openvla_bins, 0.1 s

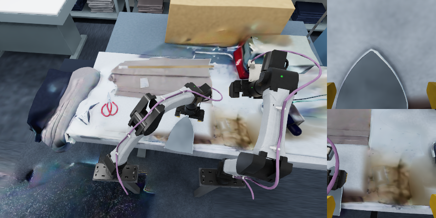R 334 -70 742, 4 3 100, 100 2 -4, 93. L 137 44 987, 4 47 88, 97 19 -15, 92. Camera 926, 0 -50 -87

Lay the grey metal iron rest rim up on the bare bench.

128 128 128 128 128 128 255 124 125 120 128 127 129 255
